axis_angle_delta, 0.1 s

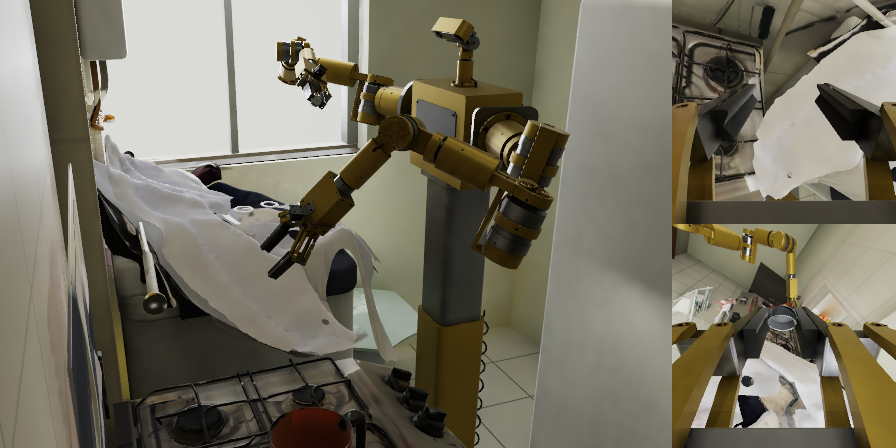R 359 -67 537, 23 94 -24, 81 -5 58, 27. L 622 418 303, 57 -36 -74, -5 -92 40, 63. Camera 936 1678 854, -32 -88 -34, -94 34 0

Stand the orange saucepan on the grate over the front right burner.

right position: 0.0 0.0 0.0; gripper: 0.0
left position: -1.4 10.5 -6.1; rotation: 0.63 0.47 0.62 11.5; gripper: 6.4
